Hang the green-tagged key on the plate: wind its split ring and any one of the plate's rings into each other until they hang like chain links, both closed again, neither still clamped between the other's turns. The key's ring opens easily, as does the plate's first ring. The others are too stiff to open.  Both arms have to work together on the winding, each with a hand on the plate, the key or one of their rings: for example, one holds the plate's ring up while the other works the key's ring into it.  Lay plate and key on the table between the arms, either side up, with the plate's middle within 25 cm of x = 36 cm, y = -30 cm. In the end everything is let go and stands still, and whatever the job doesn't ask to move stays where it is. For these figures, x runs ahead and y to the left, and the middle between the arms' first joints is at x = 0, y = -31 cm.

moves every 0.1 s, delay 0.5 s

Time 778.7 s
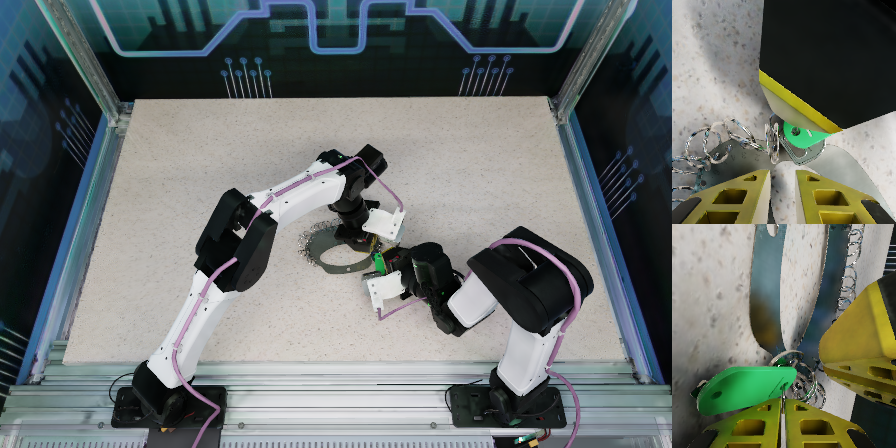C559 R522730371454552572475415546003 L515729373533593483462496408015

L502499501
L501500500
hold
hold
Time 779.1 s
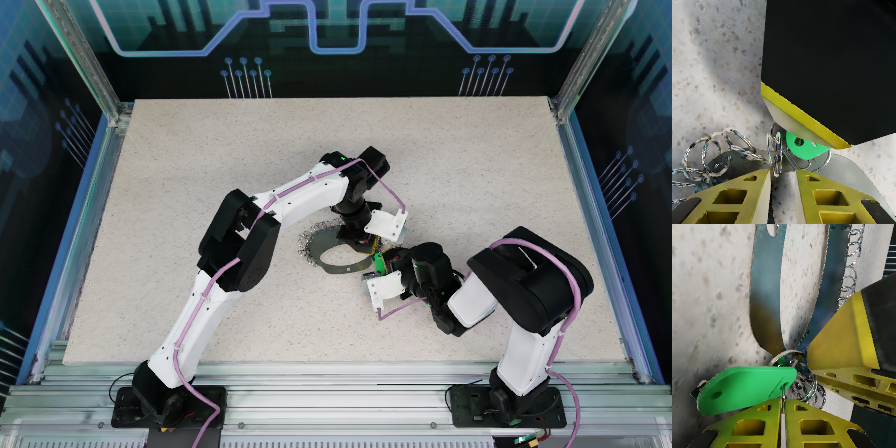C559 R522730371454552572475415546003 L516730373533593483461497408015

hold
hold
hold
L499502499
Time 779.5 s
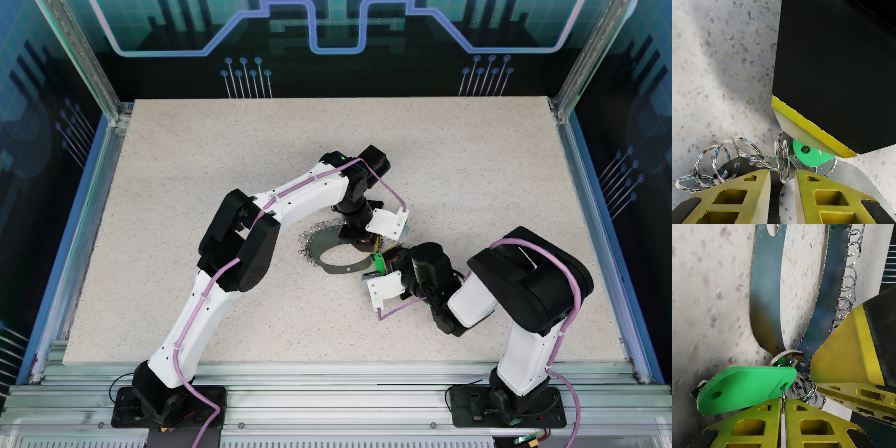C559 R522730371454552572475415546003 L518729373536592483461498408015

L499503499
L499503499
L499503499
L499503498
L499503498
L499503498
L498503498
L498503498
L498503498
L499503498
L499502499
hold
L500501500500500501495
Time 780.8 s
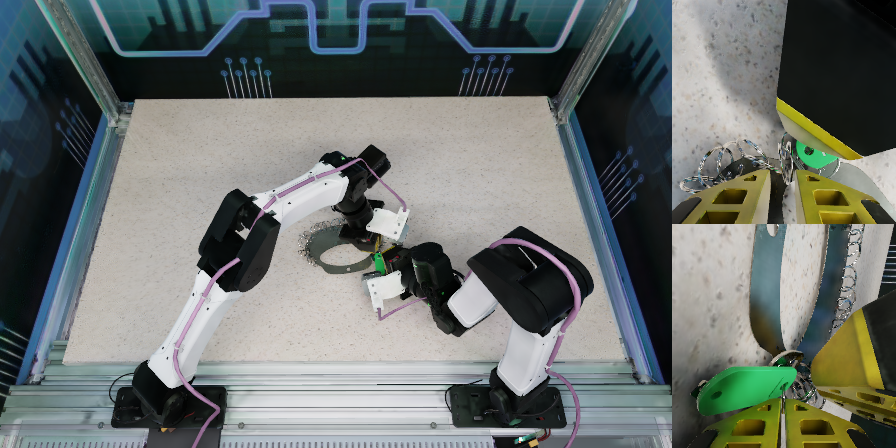C559 R522730371454552572475415546003 L518729374536592483461499408015

L500500500500500501495
L500500500500500501494
L501500500500500500495
L501499501501500500495
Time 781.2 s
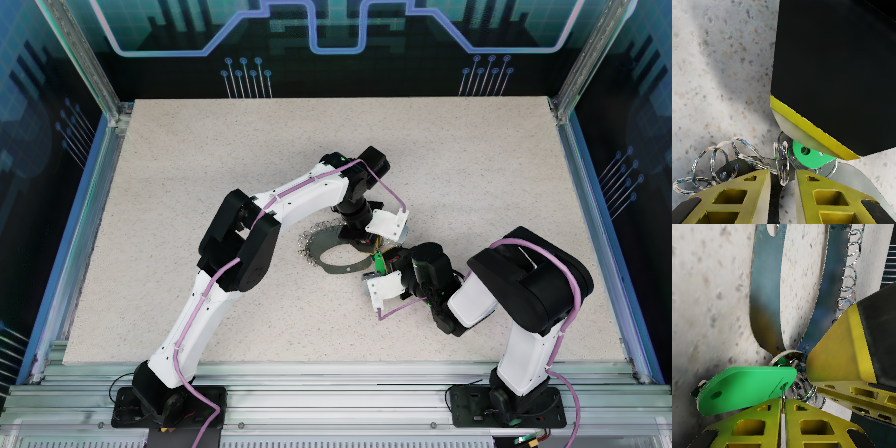C559 R522730371454552572475415546003 L518730373536592483461498408015

L501499501501500500495
hold
hold
L500499501500500500505
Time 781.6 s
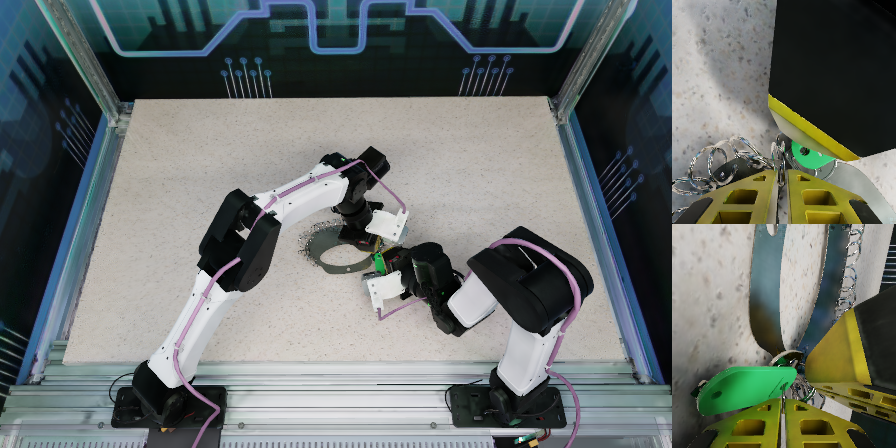C559 R522730371454552572475415546003 L518730373536592482461498408006

hold
hold
L501499501
L501499501
L501499501
L501499501
L501499501
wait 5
L503497501500500496500
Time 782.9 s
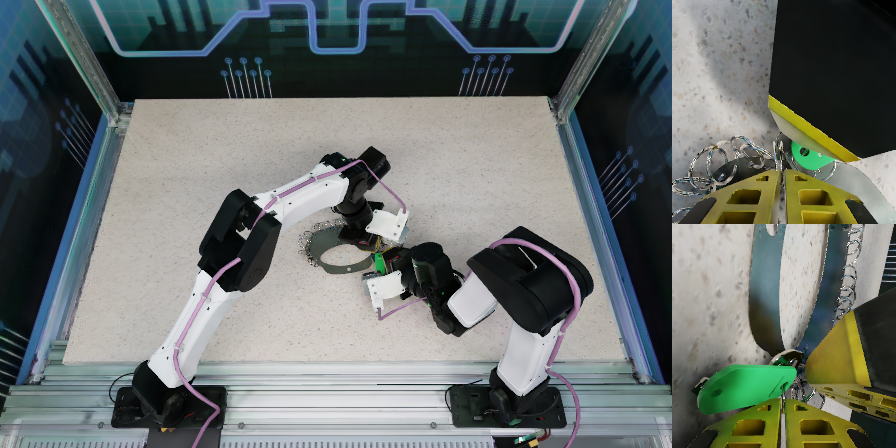C559 R522730371454552572475415546003 L518730373536592483460498408004

L507496502500501493500
L507496501498501490500
L506495500496502486500
L506496500495502484500
R498500499 L506495498495502483500
R498500498 L504495498496502484500
R498500498 L503495499497501485500
R498500498 L502495499497501485500
R498500498 L502494499497501485500
R498500499 L501494499497501485500
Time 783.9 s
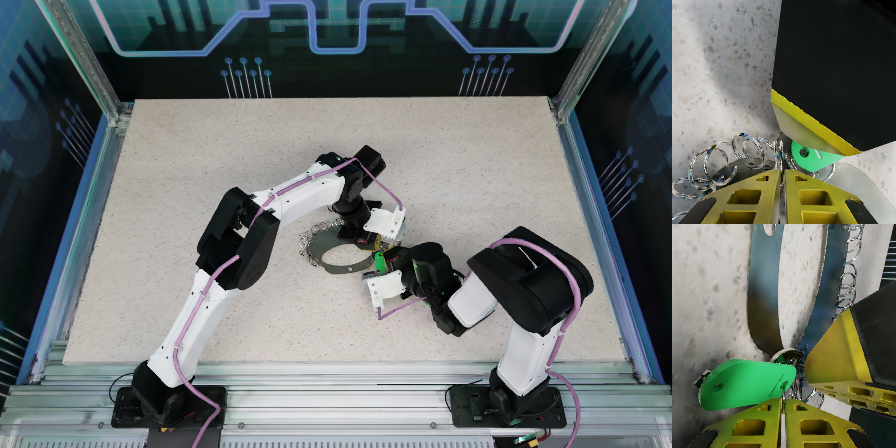C559 R523730371455552573475415545003 L518730374542588479460497408004

L501494499497501486500
L501494499497501486500
R498500499 L500494499498501486500
L500493499497501486500
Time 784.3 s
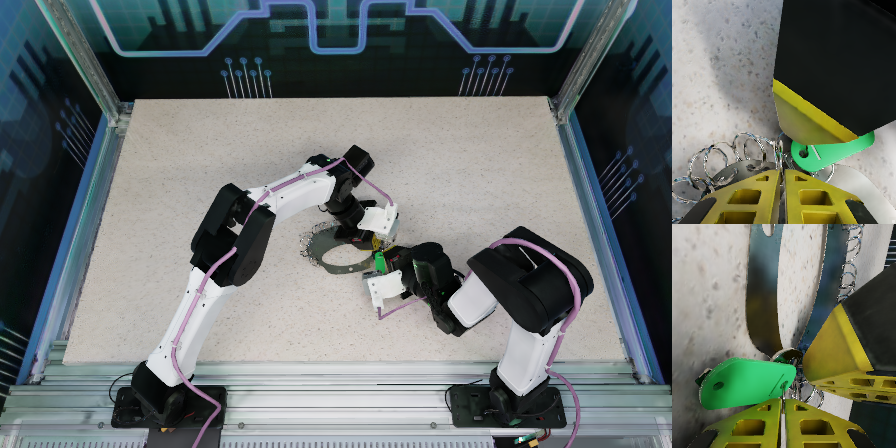C559 R523730371455552573475415545003 L518730374553581475460497408004

L500493499497501486500
L499493500497500486500
L499493499496500485500
L500493498496500485500
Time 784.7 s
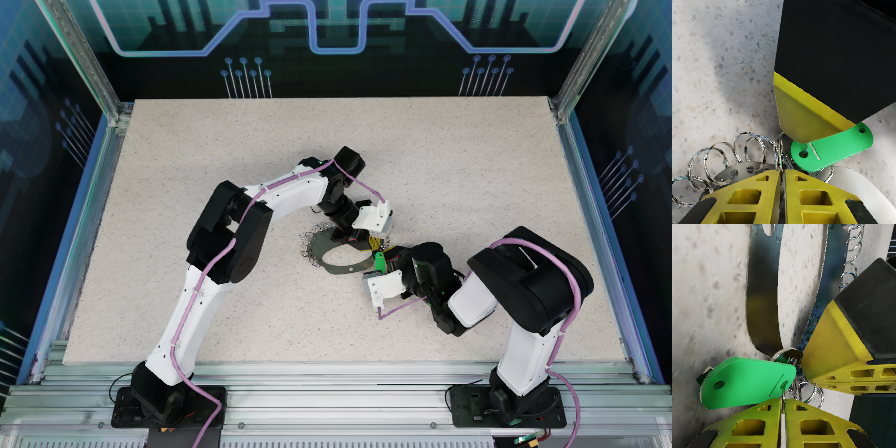C559 R523730371455552573475415546003 L519731374561574471460497408004

L500493498495501485500
L500492498495501485500
L500493498494500485500
L499493498494500484500
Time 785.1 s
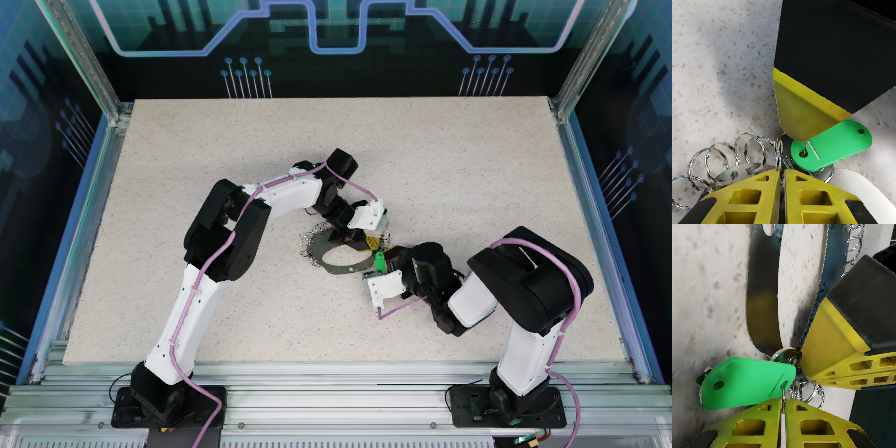C559 R523730371455552573475415546003 L519731374568567469460498409004

L499494498493500485500
L498496498494500488500
L496498498494500491500
L496498498495500493500
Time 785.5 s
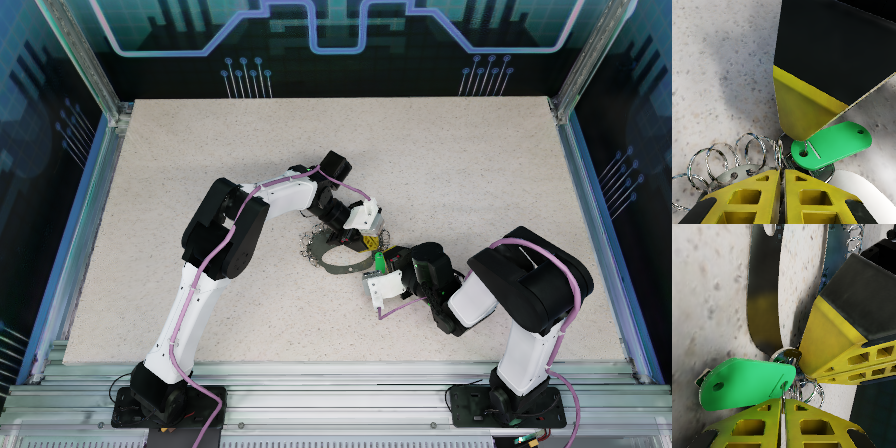C559 R523730371455552572475415546003 L518731374573560467460499409004

L496498498496499494500
L496498498496499495500
L497498498496499496500
L496498498496499496500
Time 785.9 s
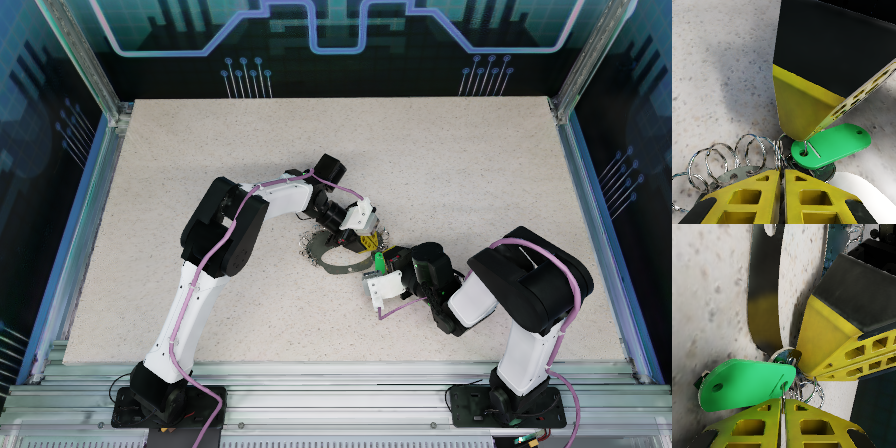C559 R523730371454552572475415546003 L518731373577553465459499409004

L496498498496499496500
L497498498497499497500
L497498498497500498500
L498498499
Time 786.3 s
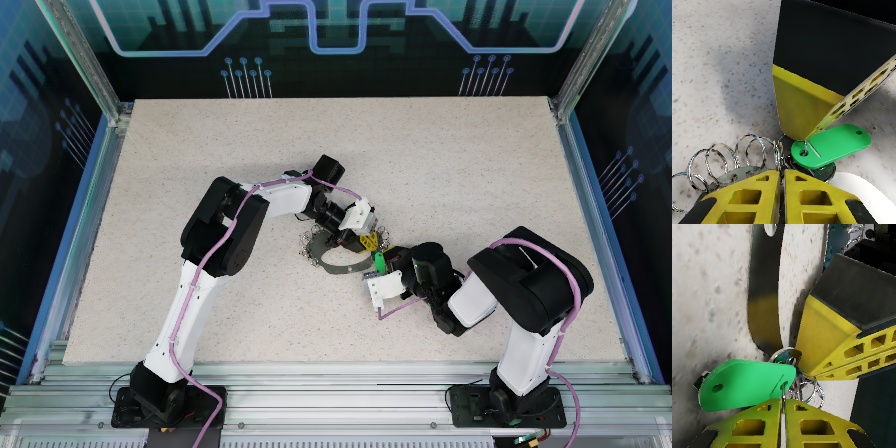C559 R523730371454552572475415546003 L518731373579551465459500409004

R502500501 L498498499
R502500501 L498498499
R502500501 L499498499
R502500501 L499498499
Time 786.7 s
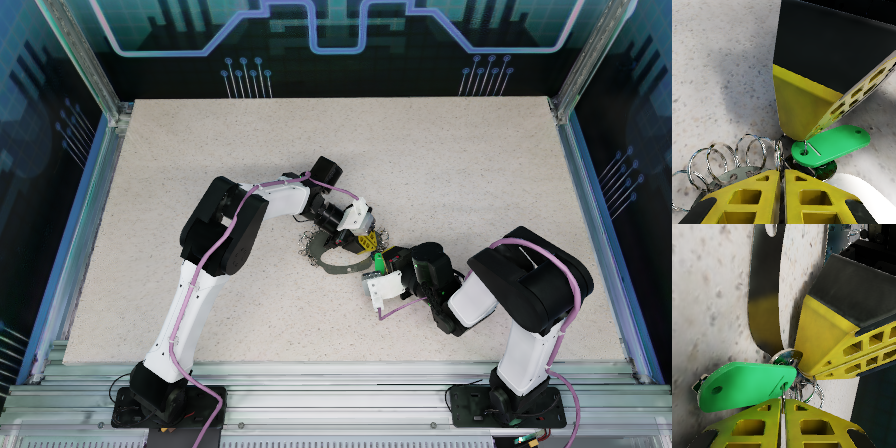C559 R522730371453552572475415545003 L518731373580548464459499409004

L499498500
R502500501 L499498500
L499498500
R502500501 L500498500
R502500501 L500498500
R502500501
R502500501
R502500501
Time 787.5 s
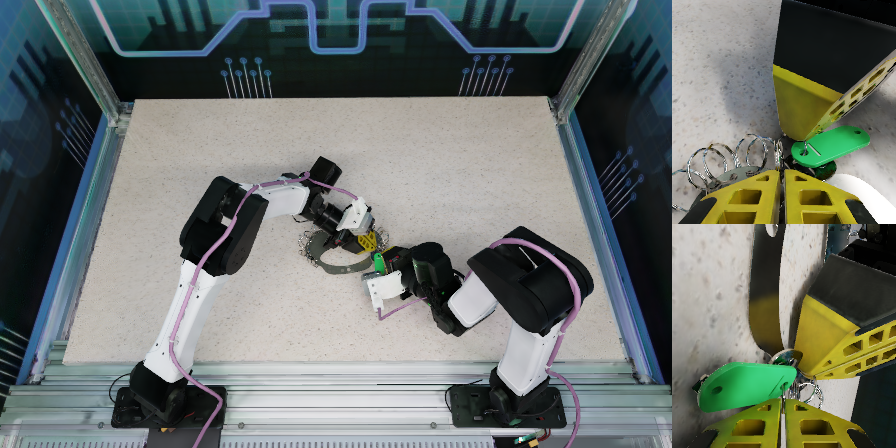C559 R522730371453552571475415546003 L518731373581547464460499409004

R502500501
L501498501
hold
L501498501501500500514
L501498501501500500511
L501500501501500501506
L500503500
L500503500
L500504500
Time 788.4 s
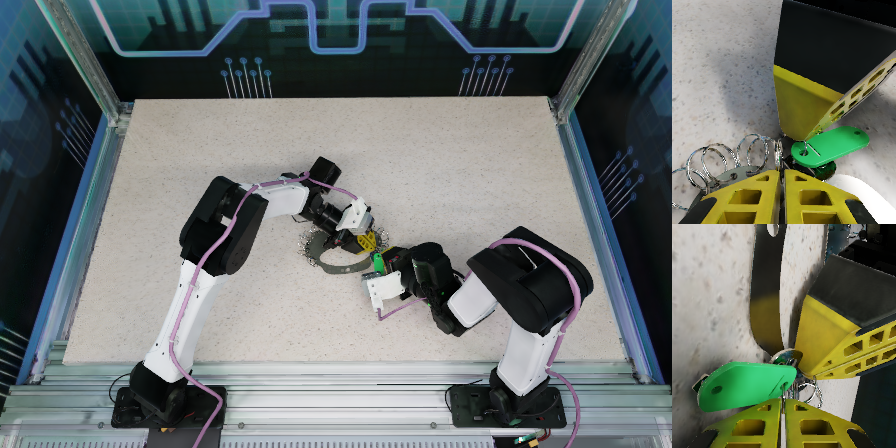C559 R522730370453552571475415546003 L517731373581546463460498409006

L498506500502499505500
L496508500503499508500
L496508499504499510500
L496506500504500511500
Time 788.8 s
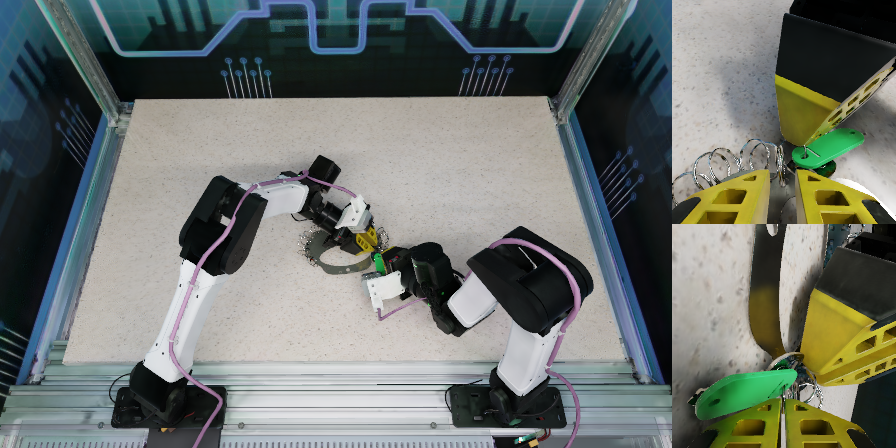C559 R522730370453552571475415546003 L518730373581545463459498409015

L497503501505500512500
L496503501506499513500
L497502499506499513500
L497502499506500514500
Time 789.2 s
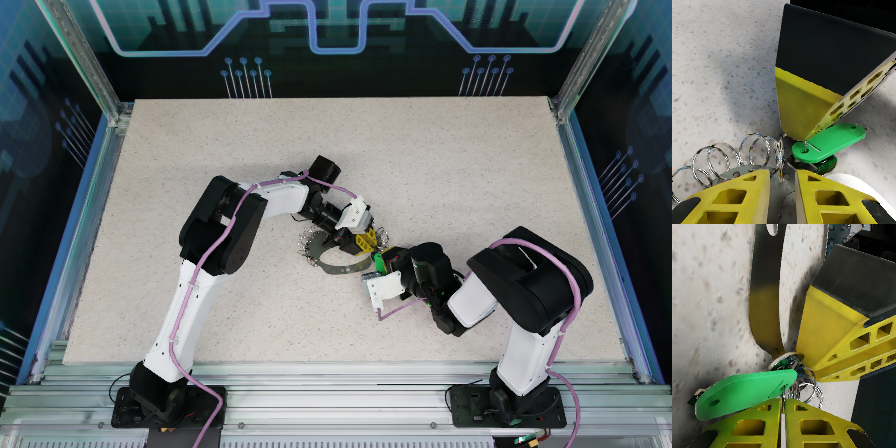C559 R522730370453552571475415546003 L517731373580547463460497409015

L496501499506499515500
L496501499506499515500
L496500499507499515500
L495500500507499515500
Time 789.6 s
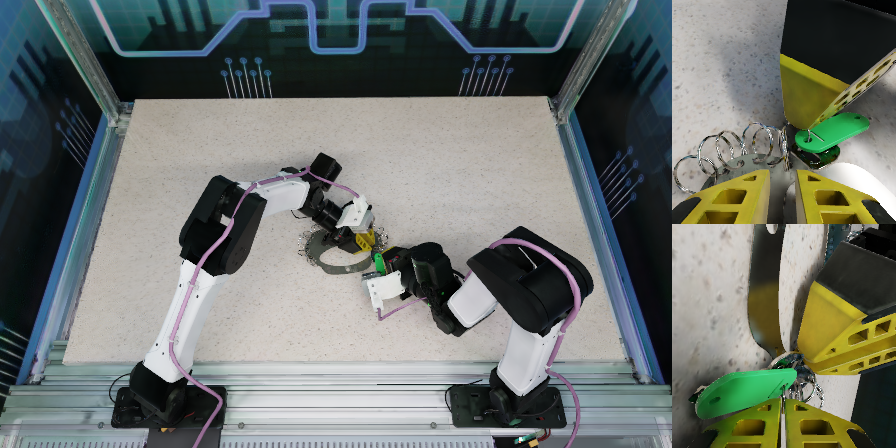C559 R522730370453552571475415546003 L516731374577553465460497408015

L495499500507499515500
L495499500506499515500
L495499500507499515500
L495498500507499514500
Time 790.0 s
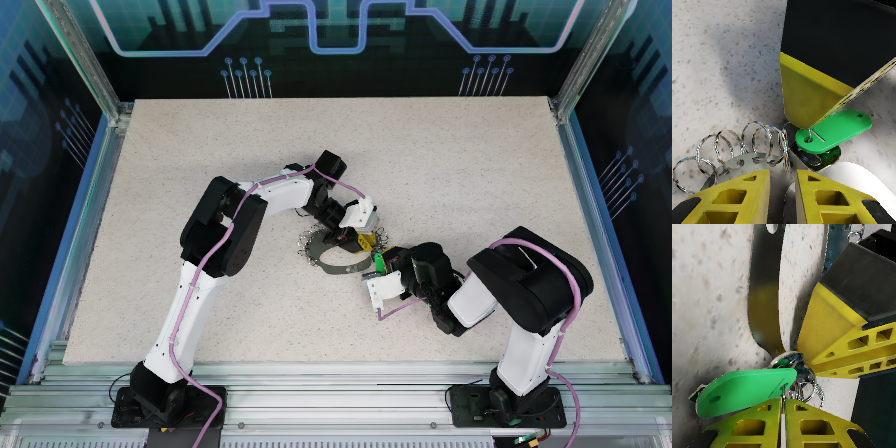C559 R522730370453552572475415546003 L516731374572560466460496408015

L495498500507499514500
L495497500507499514500
L495497500507498515500
L495496500507498514500
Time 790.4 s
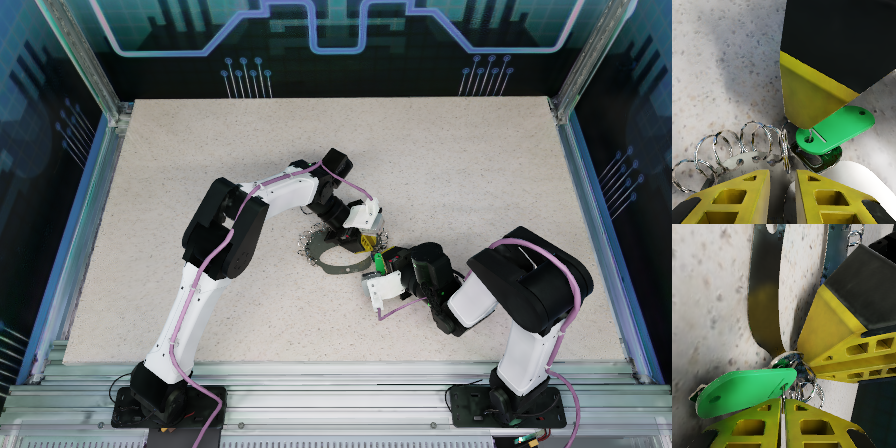C559 R522730370453552572475415546003 L516732374566568468460496408015

L495496500506498514500
L495496500506498514500
L496495499506498514500
L497495499506498513500
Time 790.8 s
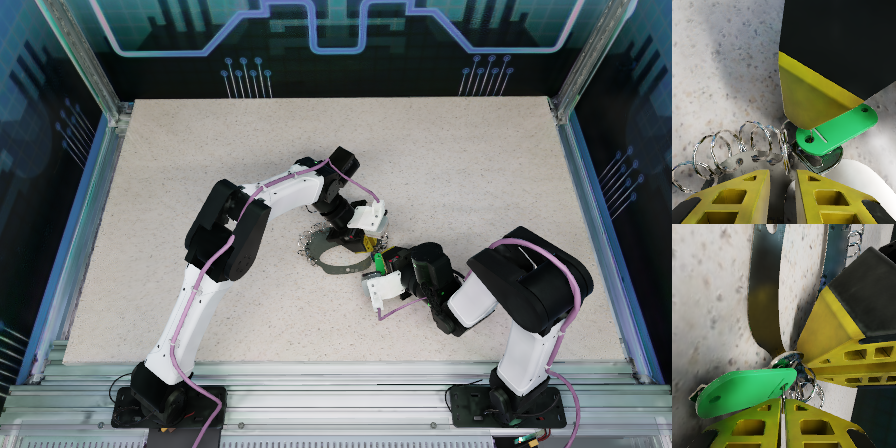C559 R522730370453552572475415546003 L516732374560575471460496409015

L498495499506498513500
L499495499505498512500
L499495499505497512500
L499497499505497512500
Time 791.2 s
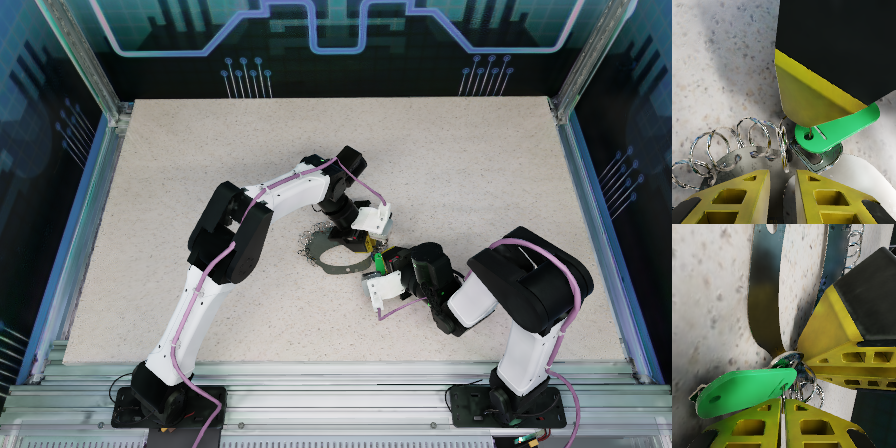C559 R522730370453552572475415546003 L516732374552582474460496409015

L498500498504498512500
L499501499504498511500
L501503499504498508500
L502506499503499506500
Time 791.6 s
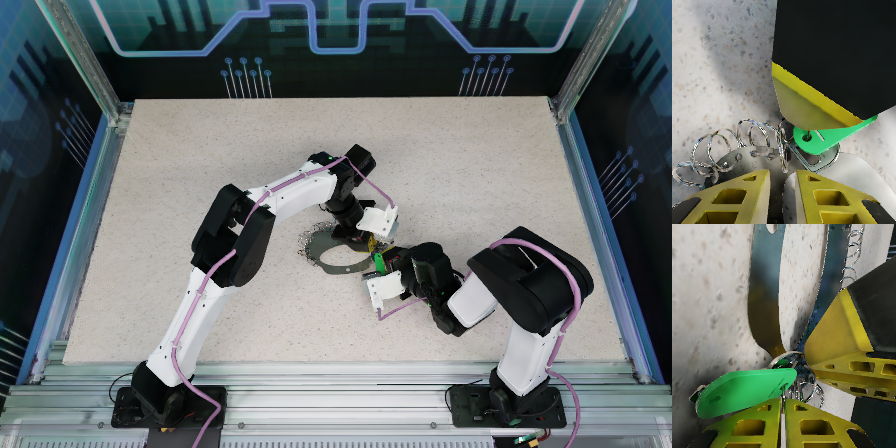C559 R522730370453552572475415546003 L516730374544587478459497409015

L501508498501499505500
L500508499501498505500
L499509500501498505500
L499510499500498505500
